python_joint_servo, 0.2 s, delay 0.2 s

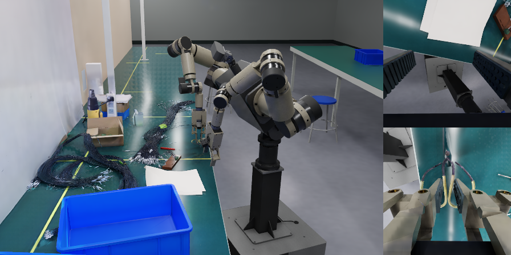R joints 58 97 121 106 -71 27 18, 343 -219 60, 0 0 -100, 95 -33 0, 17. L joints -97 73 57 -122 -162 34 -37, 471 241 164, 1 -34 -94, 0 -94 34, 76. Base. Head -21 66. Camera 1049 1624 859, -32 -88 -34, -94 34 0
right.servo_j([1.010, 1.698, 2.118, 1.855, -1.237, 0.479, 0.307])
right.gripper.move(0.017)
left.servo_j([-1.686, 1.266, 0.990, -2.130, -2.825, 0.602, -0.649])
left.gripper.move(0.076)
base.move(0.000, 0.000, 0.000)
head.move(-0.358, 1.151)

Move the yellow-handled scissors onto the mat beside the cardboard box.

right.servo_j([1.010, 1.690, 2.125, 1.851, -1.235, 0.489, 0.297])
right.gripper.move(0.000)
base.move(0.000, 0.000, -0.001)
